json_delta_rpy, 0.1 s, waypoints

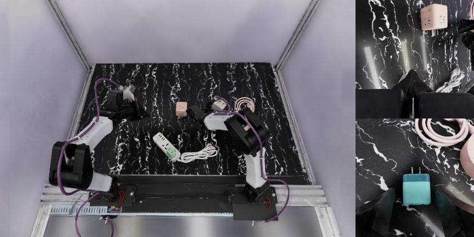R 391 -195 31, 67 -66 -35, -70 -71 2, 65. L 338 162 120, 56 -57 -60, -13 -77 62, 0. Camera -161 1 955, 50 2 -87, 1 -100 -2

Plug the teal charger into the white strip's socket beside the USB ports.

{"right": {"position": {"x": -2.0, "y": -3.1, "z": -1.8}, "rotation": {"roll": -2.2, "pitch": -2.0, "yaw": -0.3}}, "left": {"position": {"x": 0.2, "y": -0.3, "z": 0.3}, "rotation": {"roll": 0.2, "pitch": 0.0, "yaw": 0.2}}}
